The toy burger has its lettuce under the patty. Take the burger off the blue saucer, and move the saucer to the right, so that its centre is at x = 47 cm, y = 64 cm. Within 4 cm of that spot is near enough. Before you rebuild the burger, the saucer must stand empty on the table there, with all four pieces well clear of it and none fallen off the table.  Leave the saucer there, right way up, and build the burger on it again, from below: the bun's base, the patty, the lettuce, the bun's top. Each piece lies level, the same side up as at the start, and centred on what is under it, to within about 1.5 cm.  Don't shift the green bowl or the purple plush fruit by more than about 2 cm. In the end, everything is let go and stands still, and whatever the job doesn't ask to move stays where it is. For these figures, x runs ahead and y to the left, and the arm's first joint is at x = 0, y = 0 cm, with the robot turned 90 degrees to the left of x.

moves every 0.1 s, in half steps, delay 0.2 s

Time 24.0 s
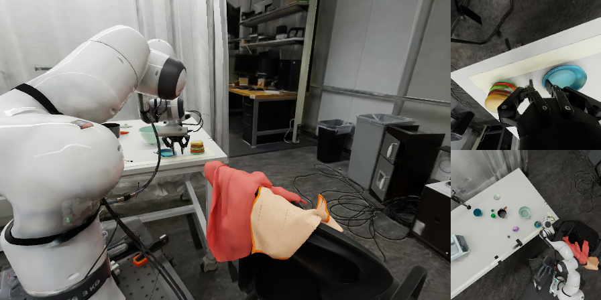C522 R441614520501598521400502498038e450508396

R496502501
hold
hold
hold
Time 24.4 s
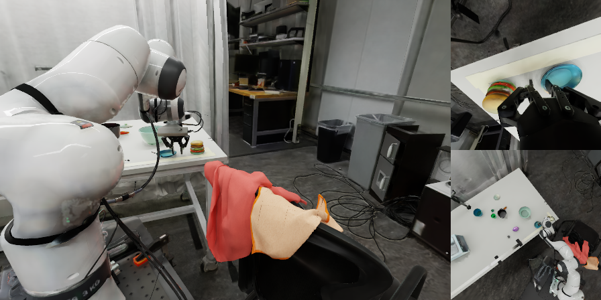C522 R440614520498598521400499497038e450508396

hold
hold
hold
hold
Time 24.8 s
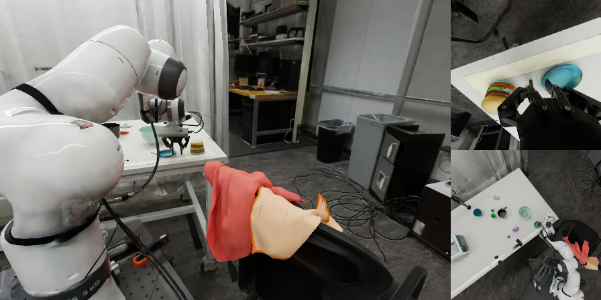C522 R440615520498598522400499497038e450508396

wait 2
R499484496
R500470494
R500436485
R501404477
R538392480
R574390483
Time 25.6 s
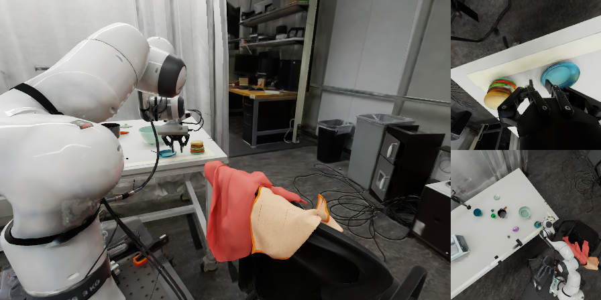C522 R440611521498597523400499497038e450505395

R605426494494500500540
R618464507494500500540
R602502516494500502540
R580526527497500503537
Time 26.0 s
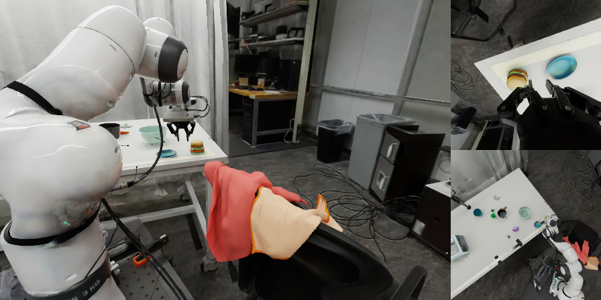C522 R453595520500597523400501497051e453498392

R551536530497500505527
R530536528497500505518
R516526524499500503508
R506514519
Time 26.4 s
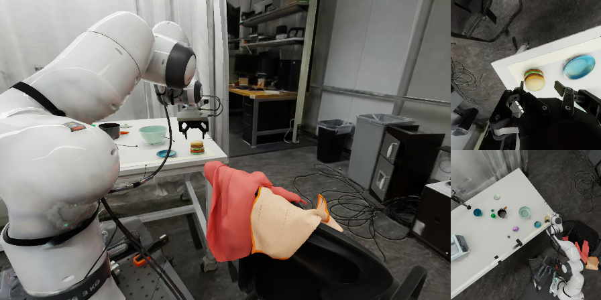C522 R464597522500598522400501497084e457501392

R503506516
R500502515
R500500513
R499502511
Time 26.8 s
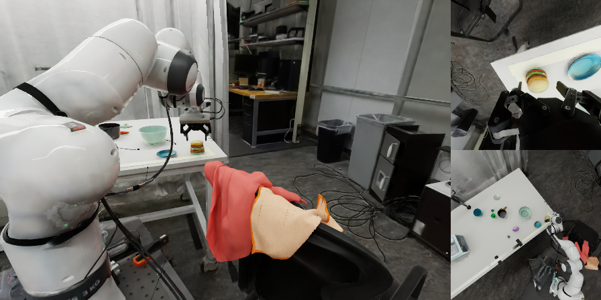C522 R465600523500597522400500497088e457505393

R500502513
R502498512
R505496509
R504494507
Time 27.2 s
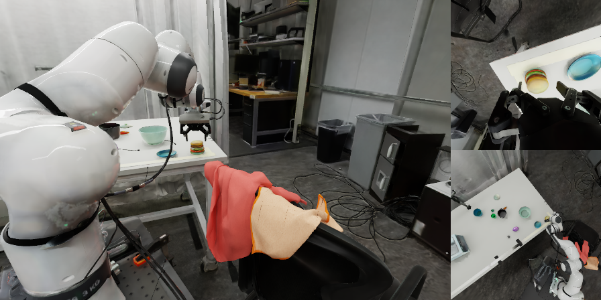C522 R464601524499598521400500497088e457506394

R503496503
R502496499
hold
hold
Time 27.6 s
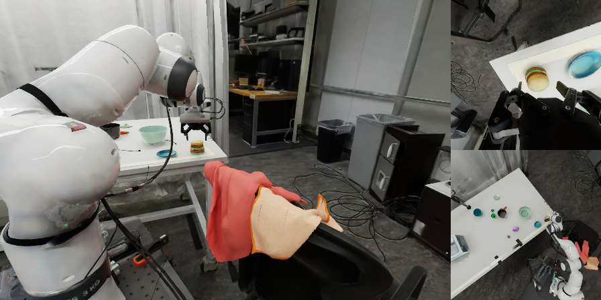C522 R465600525499598522400499497088e457508395

R501500496
R501500496
R501500496
R501500496
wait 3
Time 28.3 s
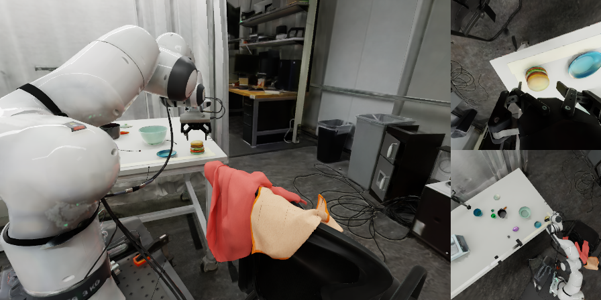C522 R465600525499598522400500497088e457508395

hold
hold
hold
hold
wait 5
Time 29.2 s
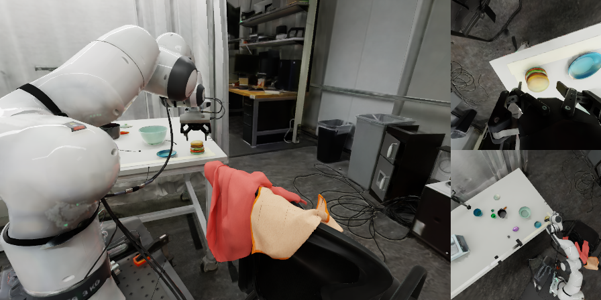C522 R465600524499598521400500497088e457508394

hold
R501514504
R499528509
R498548515
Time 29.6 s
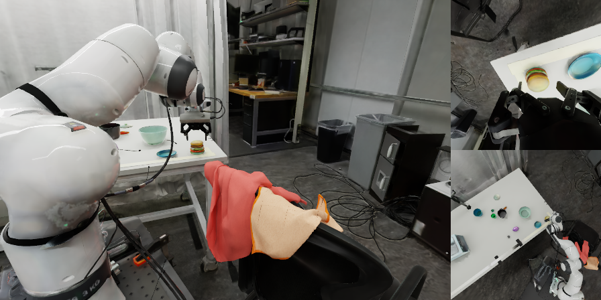C522 R465600524499598521400500497088e457507394

R498566521
R498572528
R500568534
R501552535
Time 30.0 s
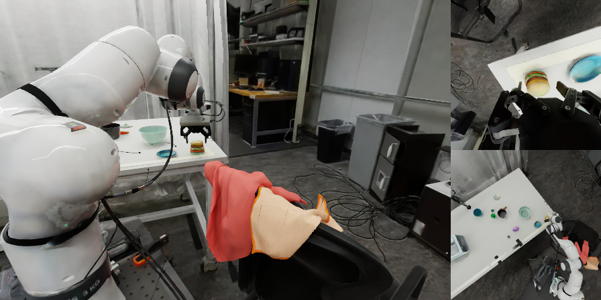C522 R464606523498598520400499497088e457510395

R503538535
R504524532
R505514530
R505510528
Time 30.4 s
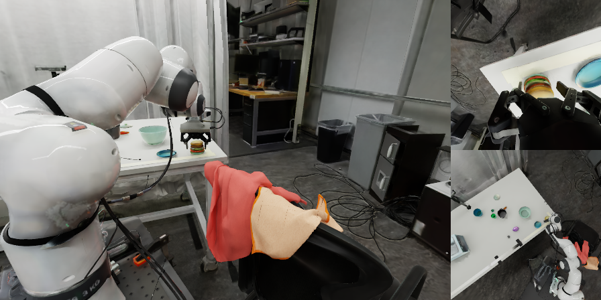C522 R464612524498598520400498497088e457514396

R504508526
R503510524
R505506522
R507496523
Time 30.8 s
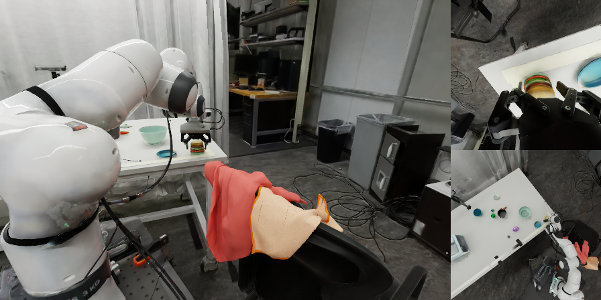C522 R464613525498598520400499497088e457516397

R513482521
R514474517504500501460
R511478509503500501460
R507486502500500500460
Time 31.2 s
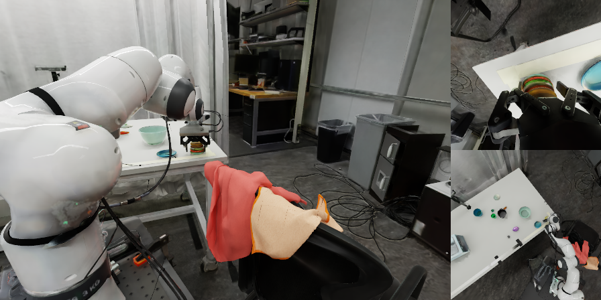C522 R463616527499598521400500497086e455520398

R501496496499498503460
R498502494499498503460
R496504495499498503460
R494486495
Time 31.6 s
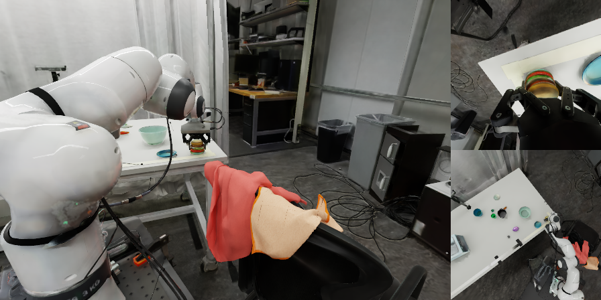C522 R465613528500598522400500497074e455520398

R492470496
R455454491
R416442487
R367452477
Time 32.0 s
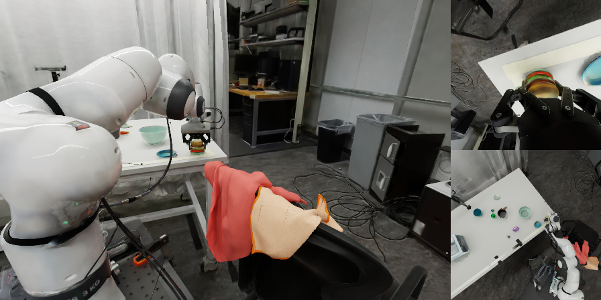C522 R465612528500598522400500497074e454520398

R330466467
R313480460
R313490458
R323492457499506496490
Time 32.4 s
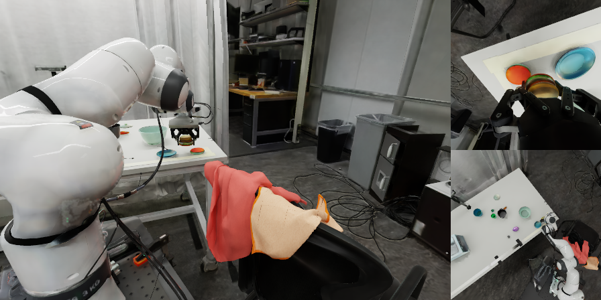C522 R446607528497598522400498495074e449514398

R334492460501506496490
R350496463502506493490
R360500468502506493490
R389514474502506493490
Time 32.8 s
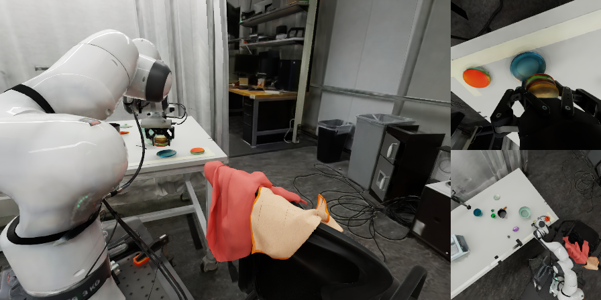C522 R413607524496598520400497494074e437510398

R414526479503506495490
R447532485503506495490
R470534493505506496490
R490524501505506496490
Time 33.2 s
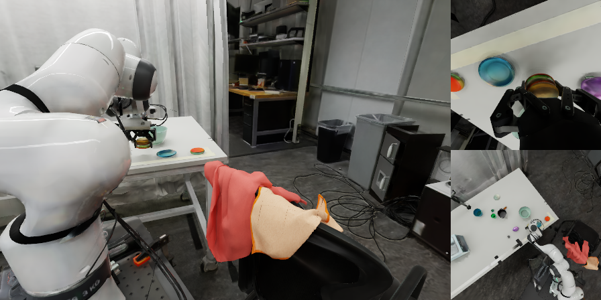C522 R396608521497598519400498494074e430510398

R499514504505506496490
R504504505505506496490
R502498506506504498490
R500498506506504498490
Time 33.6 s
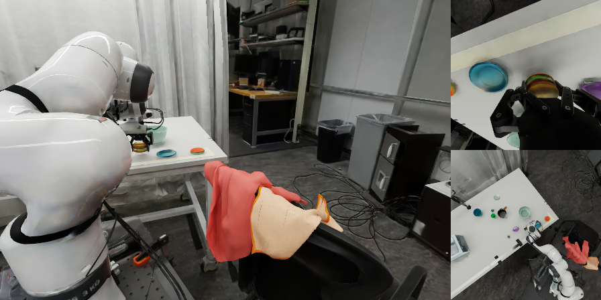C522 R394612519497598519400498495074e428511398

R500498506506504498490
R501500502504504499490
hold
R499502496
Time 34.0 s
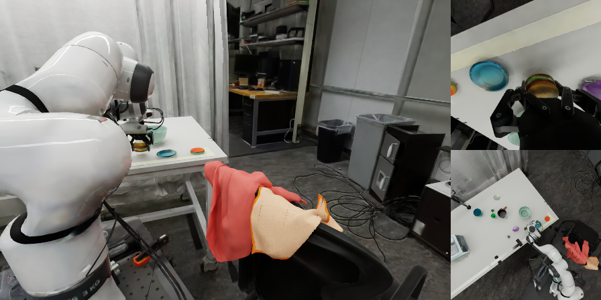C522 R394612521498598521400499496074e428511398

R501502496
R501500496
R501498496
R501498497
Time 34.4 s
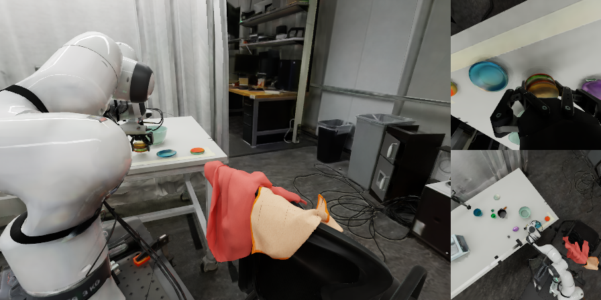C522 R394612520498598521400499497074e428511398

R501496497
R501496497
R501496497
R501496497
R501496497
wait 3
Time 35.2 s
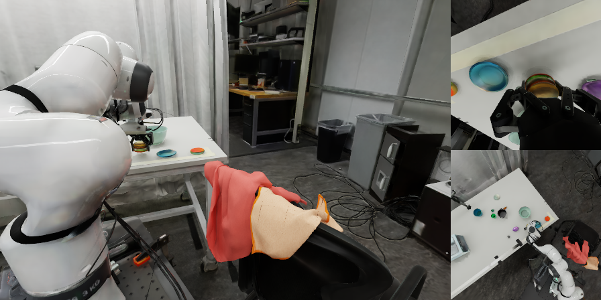C522 R394612520498598521400499497074e428511398

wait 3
R502512499
R502524499
R502528499
R501530502
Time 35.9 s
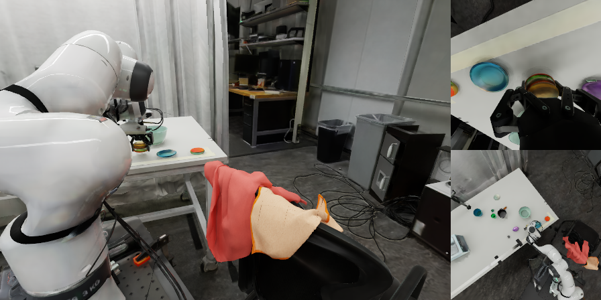C522 R394612520499598521400499497074e428511398

R497524505
R496518508
R495514510
R495512510
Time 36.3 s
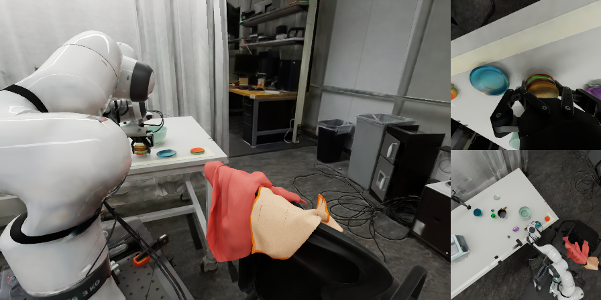C522 R395615519499598520400500497074e428511398

R495514510
R495518510
R497516509503500501514
R497510509502500499514
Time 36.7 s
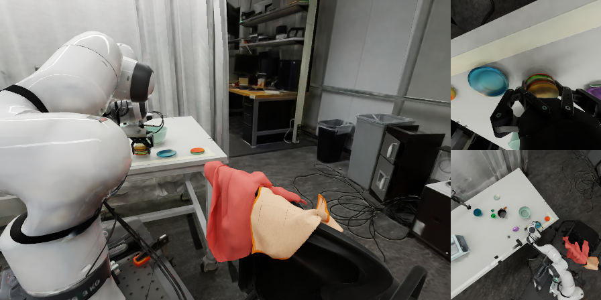C522 R395616519499598520400499497074e428512398

R499506509502500499514
R499502511502500499508
R498486507
R499470503
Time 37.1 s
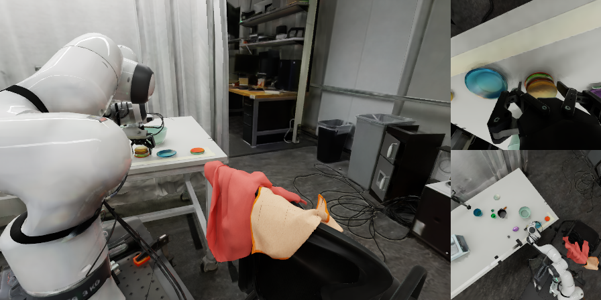C522 R394617519499598520400499497088e428512398

R502428493
R507390481
R552384479
R601394475
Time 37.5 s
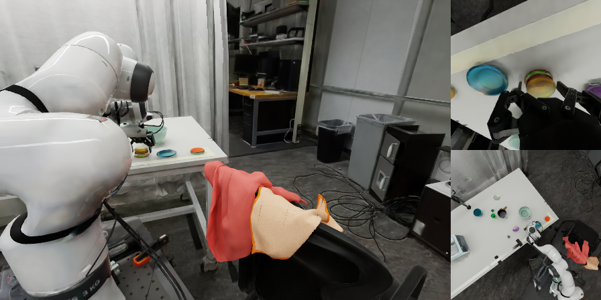C522 R394612521498597523400499497088e429509397

R646432477494500500500
R669468483492498500500
R670492488490496503500
R661502493491494505500
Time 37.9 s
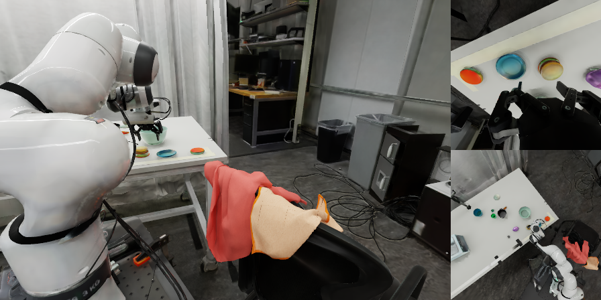C522 R413598522502597525400502500088e436501395

R651500499492494507500
R647500506494494508500
R636512512494492508500
R628526521496492508500
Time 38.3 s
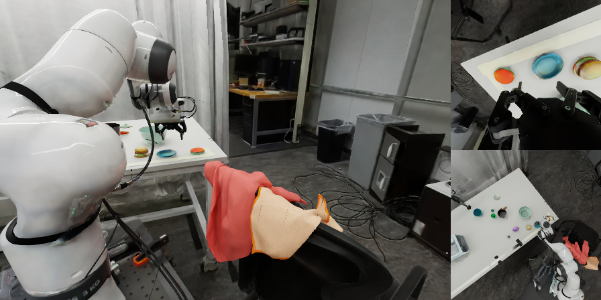C522 R441599522503597523400503500088e447500394

R597544522497494509500
R572558523497494509500
R541554523497494509500
R521544521499494509500
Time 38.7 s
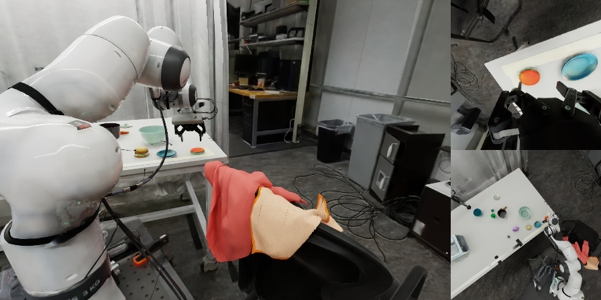C522 R460602523503597522400503500088e453504394

R503526518499494509500
R496510514499494509500
R491500511498496507500
R490496507498496507500
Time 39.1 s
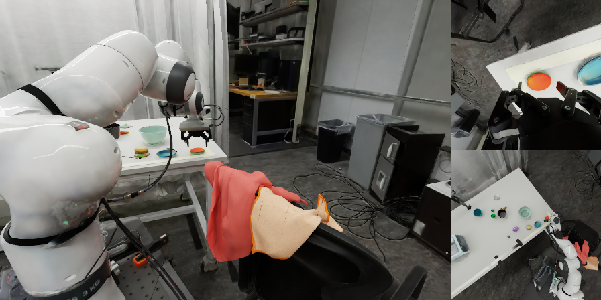C522 R466609524502598522400503499088e455511396

R489496506498496507500
R487498506498496507500
R491500505498496507500
R495502504
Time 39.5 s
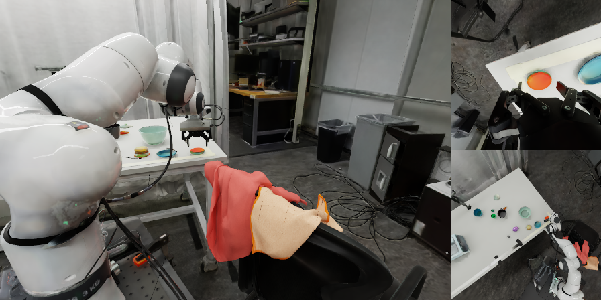C522 R465609525501598522400502499088e455513396

R499502503
hold
hold
hold
